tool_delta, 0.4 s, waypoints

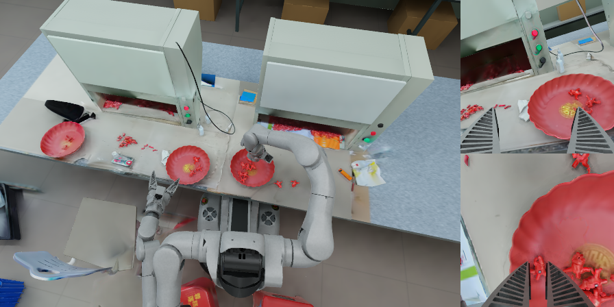R 173 1267 667, 21 93 29, -56 36 -75, 24. L -321 1174 505, 4 38 92, 94 30 -17, 119. Camera 1321, 0 88 48, 100 0 0

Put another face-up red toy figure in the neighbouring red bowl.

R502501523500500500501 L500500500
